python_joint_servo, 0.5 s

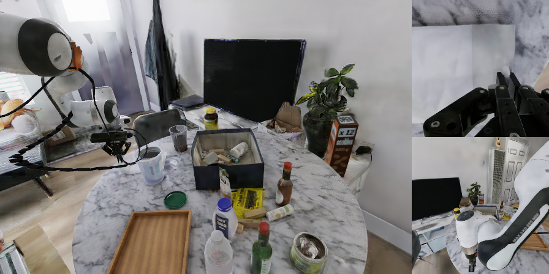R joints 28 48 14 -95 -16 141 3, 502 434 42, -4 0 -100, -72 70 3, 9. Camera 156 -426 575, 66 58 -48, 63 -77 -7
arm.servo_j([0.481, 0.834, 0.240, -1.666, -0.275, 2.462, 0.054])
arm.gripper.move(0.009)

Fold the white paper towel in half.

arm.servo_j([0.474, 0.830, 0.244, -1.645, -0.272, 2.439, 0.044])
arm.gripper.move(0.000)
